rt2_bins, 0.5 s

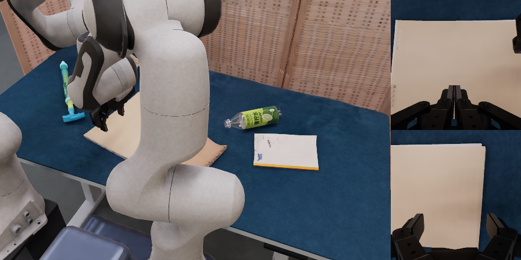R 348 138 111, 13 6 -99, -98 18 -12, 72. L 485 183 138, -5 -34 -94, -98 19 -1, 1. Camera -378 -445 884, 68 28 -67, 38 -93 0

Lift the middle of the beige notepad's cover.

0 122 130 86 128 128 127 39 135 128 79 129 129 126 255
